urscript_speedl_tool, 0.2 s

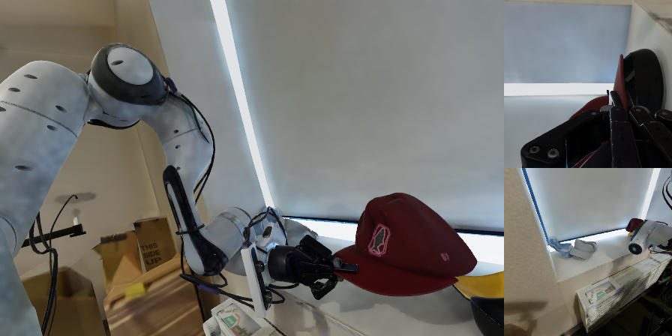R 128 220 377, 76 0 -64, 0 100 0, 4. Camera 340, 0 -2 100, 97 25 0

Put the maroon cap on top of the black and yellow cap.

speedl(in_tool([-0.017, 0.002, 0.140, 0.00, 0.32, 0.00]), a=5)
rq_move(255)
